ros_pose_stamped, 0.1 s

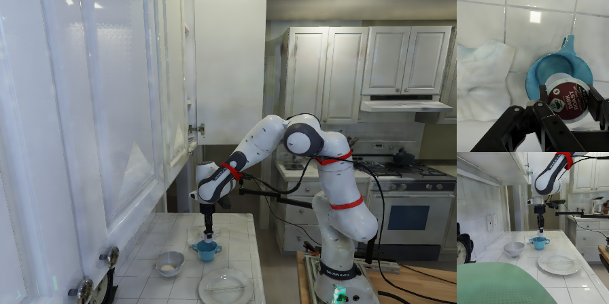R 523 -134 127, -2 -2 -100, -29 96 -1, 44. Camera 261 850 758, 17 -96 -23, -99 -17 0
pose: {position: {x: 0.5226, y: -0.1338, z: 0.1266}, orientation: {x: 0.145, y: -0.989, z: 0.008, w: 0.014}}
gripper: {position: 0.0438}

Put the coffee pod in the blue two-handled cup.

pose: {position: {x: 0.5349, y: -0.1265, z: 0.1190}, orientation: {x: 0.157, y: -0.988, z: 0.003, w: 0.011}}
gripper: {position: 0.0043}
